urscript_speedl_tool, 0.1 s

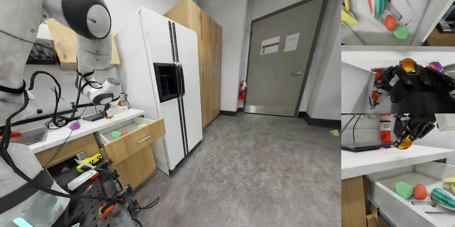R -516 199 755, -55 71 43, -64 -3 -77, 42. Camera 449, -4 30 95, 99 13 0

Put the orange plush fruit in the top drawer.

speedl(in_tool([0.000, 0.000, 0.000, 0.00, 0.00, 0.00]), a=5)
rq_move(249)
